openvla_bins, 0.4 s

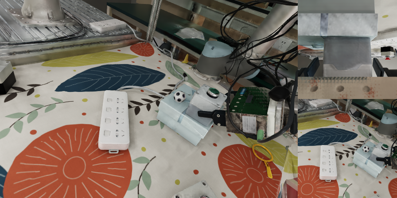R 157 16 450, -77 -6 63, -60 39 -69, 94. Camera 368, 21 -76 -61

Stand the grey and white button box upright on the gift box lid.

156 132 107 128 128 128 219
